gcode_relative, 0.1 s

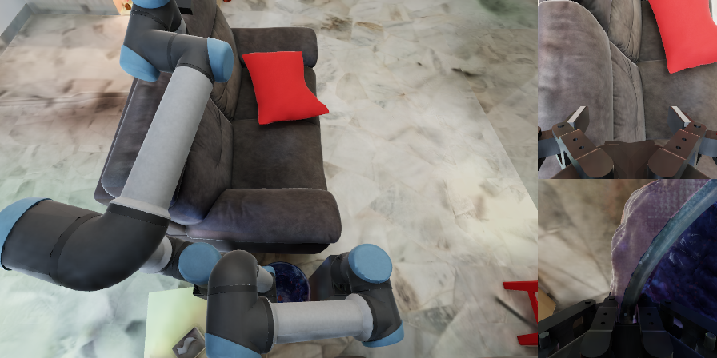R -151 42 301, 3 -41 -91, 93 -31 17, 9. L 539 292 1107, 47 5 -88, -3 -100 -7, 84. Camera -155 47 1612, 48 0 -87, 0 -100 0

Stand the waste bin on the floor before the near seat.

T1 G91 G1 X2.4 Y-2.3 Z4.5 A0.1 B0.5 C1.0 S0.0
T2 G91 G1 X0.0 Y0.0 Z0.0 A0.0 B0.0 C0.0 S84.2
